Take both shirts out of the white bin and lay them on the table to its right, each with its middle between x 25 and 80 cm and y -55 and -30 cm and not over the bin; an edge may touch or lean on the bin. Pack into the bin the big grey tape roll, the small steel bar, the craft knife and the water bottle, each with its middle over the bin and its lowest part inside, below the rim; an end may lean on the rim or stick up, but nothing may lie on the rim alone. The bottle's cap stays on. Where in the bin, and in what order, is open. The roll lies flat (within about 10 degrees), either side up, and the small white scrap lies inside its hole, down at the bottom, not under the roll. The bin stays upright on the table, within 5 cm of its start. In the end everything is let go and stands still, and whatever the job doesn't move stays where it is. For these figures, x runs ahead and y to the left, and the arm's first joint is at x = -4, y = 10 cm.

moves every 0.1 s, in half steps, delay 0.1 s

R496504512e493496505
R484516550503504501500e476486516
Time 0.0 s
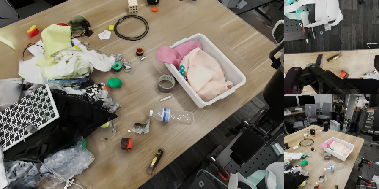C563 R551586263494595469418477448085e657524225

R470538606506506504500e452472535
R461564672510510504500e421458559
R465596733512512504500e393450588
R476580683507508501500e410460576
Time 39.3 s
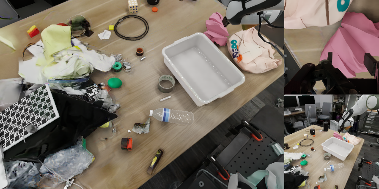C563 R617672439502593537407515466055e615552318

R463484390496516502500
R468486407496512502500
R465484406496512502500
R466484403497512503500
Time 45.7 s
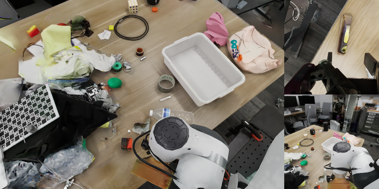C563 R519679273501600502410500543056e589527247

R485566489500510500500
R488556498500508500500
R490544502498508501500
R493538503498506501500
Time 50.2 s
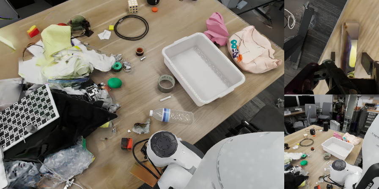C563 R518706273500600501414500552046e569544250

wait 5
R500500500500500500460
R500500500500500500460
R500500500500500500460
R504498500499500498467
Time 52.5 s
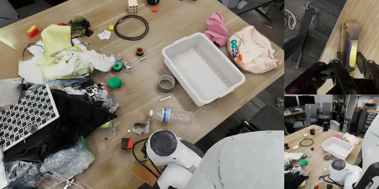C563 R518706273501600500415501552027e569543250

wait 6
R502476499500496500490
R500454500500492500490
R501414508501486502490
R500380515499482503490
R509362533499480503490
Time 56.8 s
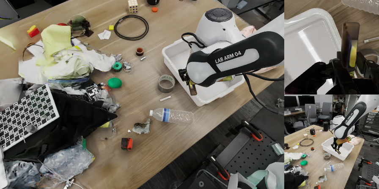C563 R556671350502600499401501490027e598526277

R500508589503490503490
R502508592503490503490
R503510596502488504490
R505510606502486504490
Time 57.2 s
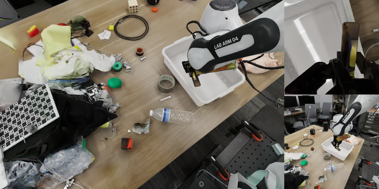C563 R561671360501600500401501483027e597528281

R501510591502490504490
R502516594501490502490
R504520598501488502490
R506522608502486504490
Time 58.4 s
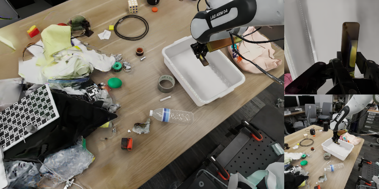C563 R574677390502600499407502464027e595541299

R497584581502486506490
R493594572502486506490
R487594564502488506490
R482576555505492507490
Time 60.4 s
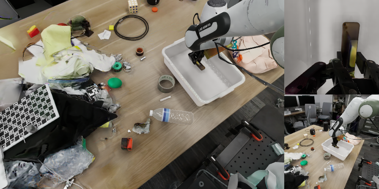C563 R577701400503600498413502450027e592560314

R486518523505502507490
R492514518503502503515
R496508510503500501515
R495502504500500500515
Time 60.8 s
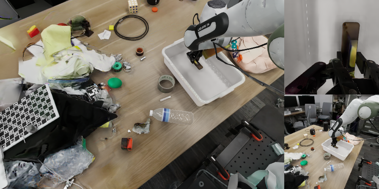C563 R575704403500600500413500451031e593562315

R496498500500500500507
R498496496
R502498495
R502498495
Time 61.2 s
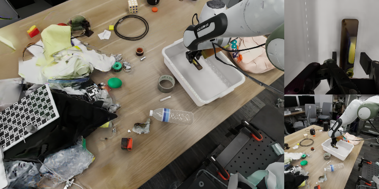C563 R574704404500600501413500451042e593563316

R502498495
R502498495
R502498495
R502498495
R502498495
R502498495
R502498495
R502498495
R502498495
R502498495
R502496495
R501496497
R501496497
R499496498
R499496498
R499496498
R501496497
hold
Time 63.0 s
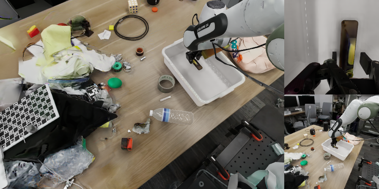C563 R574704403500600500413500451042e593563316

hold
hold
hold
hold
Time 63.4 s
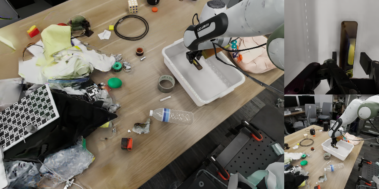C563 R575704403500600500413500451042e593562315

hold
R501478502
R501456502
R497416497
R492384492
R480372478
R470372465
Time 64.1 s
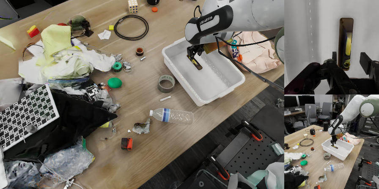C563 R574693404500600500413500451042e593556312

R460398450
R451424440
R457452442
R452474442
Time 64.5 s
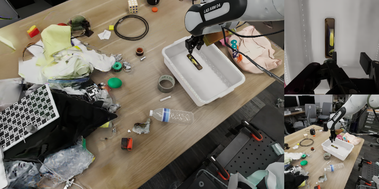C563 R566677397499600500413499451042e594545304

R450486443
R445490441
R460492460
R456494462
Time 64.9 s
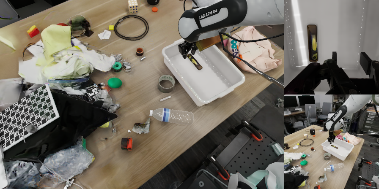C563 R557674387499600498413499451042e592541298

R452496462
R442498455506498498500
R454500467506496500500
R449502465506496500500
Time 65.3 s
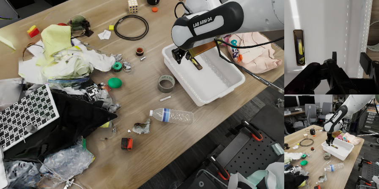C563 R550674379500600497413499451042e590540294

R444504465507498501500
R437506457507498501500
R449506471507498501500
R446510468507498501500
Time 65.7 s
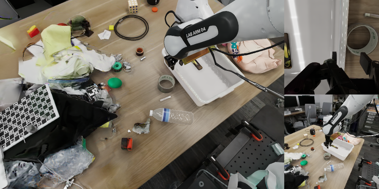C563 R542675372500600497413499451042e588539291

R443516467507498501500
R436522461507498501500
R450520473507498501500
R453530481506498500500
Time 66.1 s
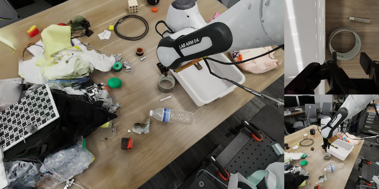C563 R534677364500600497413499450042e586539289

R459538489506500500500
R461546495506500500500
R465546499507500501500
R471546508507498501500
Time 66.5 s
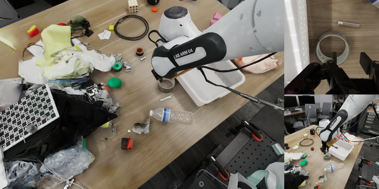C563 R529680358501600497413499451042e583540287

R476544514507498501500
R479540517507498501500
R480538519507500501500
R478536520507500501500
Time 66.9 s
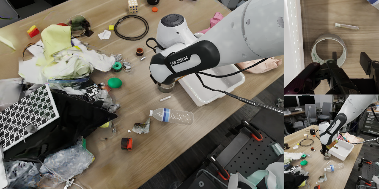C563 R528684357501600498413500450042e581542288

R476534521505500502500
R475534519505500502500
R474532522506500504500
R475526523506500504500
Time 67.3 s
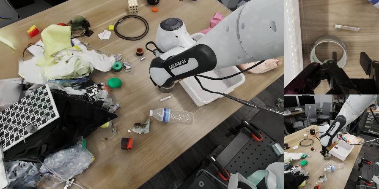C563 R528687356502600498413500450042e580544288

R475522523506500504500
R475518523506500504500
R475516523506500504500
R475516523
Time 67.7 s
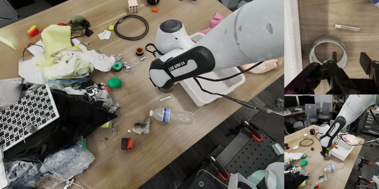C563 R528688356502600498413501450042e580545288

R477516523
R480516519
R486512514
R493508509
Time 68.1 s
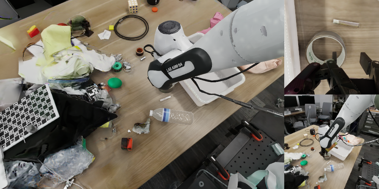C563 R525689358500600501413501450042e579546289

R499502507
R502496504
R503494501
R503494497
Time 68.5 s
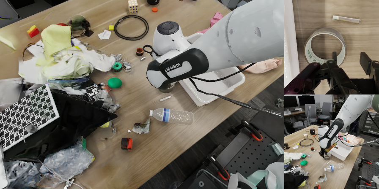C563 R525691359500600501413500451042e578548290

R502496495
R502496495
R504496494
R505496496
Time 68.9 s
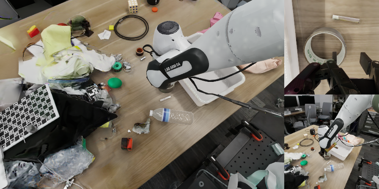C563 R524691359500600501413500451042e578548290

R505496496
R505496496
R505516496
R507532497
R506534498
R505542502
R504546505
R500546506
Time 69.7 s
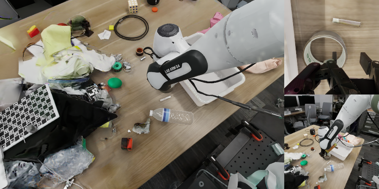C563 R525693358500600500413500451042e577549291

R499540507
R497536508
R495532509
R493532509
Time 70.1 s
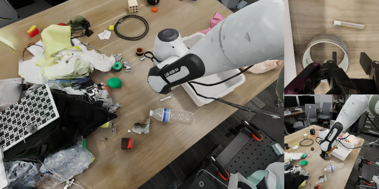C563 R526698358501600500413501451042e576551292

R492532512
R492530512
R490526513
R490520513
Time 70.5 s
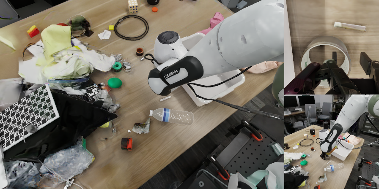C563 R527700358501600500413501450042e576552293

R490518513
R490516513
R492516512
R493514509
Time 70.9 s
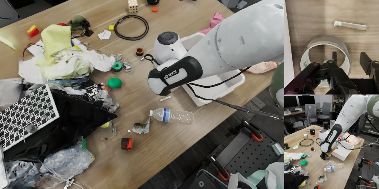C563 R526701358501600501413501450042e575553293

R494512507498498501460
R494506502498498501460
R496502500498500501463
R499498498498500501472
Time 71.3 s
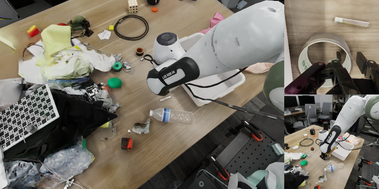C563 R525703359500600501413501450024e575555294

R501496497498500501481
R503496497500500500490
R503496497500500500494
R503496497500500500494
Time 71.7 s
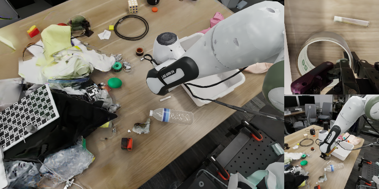C563 R525703360500600501413500450007e575555294

R503496497500500500494
R503496497
R503496497
R503496497
R503496497
R503496497
R503496497
R503496497
R503496497
R503496497
R501496497
R499496498
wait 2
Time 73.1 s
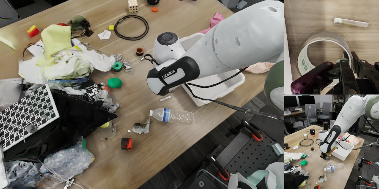C563 R525702359500600500413500450007e575555294

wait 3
R494480496
R486456493
R486416493
R489382489
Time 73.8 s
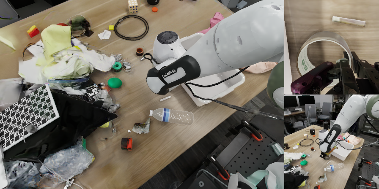C563 R524700359499600501414499450007e576553293

R501356491
R510342492498502494494
R518346490500504494494
R520356492500504494494
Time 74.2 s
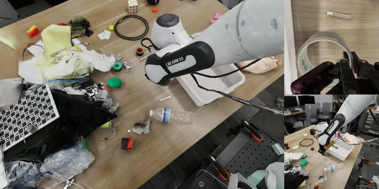C563 R521680359497600501414498448007e581543288

R534384494500504494494
R544410497499504492494
R571444503501504491494
R589468511501504491494
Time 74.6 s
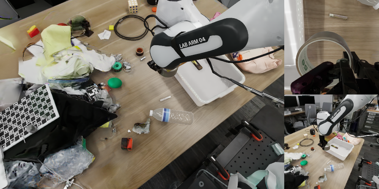C563 R524662359497600500415497448007e590533283

R577486507501504493494
R582492509500502494494
R586494514
R595494521
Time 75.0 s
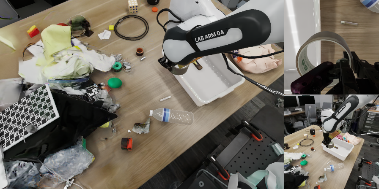C563 R535660359499600499413498450007e595529281

R574494521
R576494522
R578494522
R590496523
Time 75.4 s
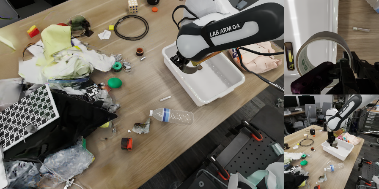C563 R546660361499600498413499450007e600527281

R571496520
R575498523
R579502523
R589506526
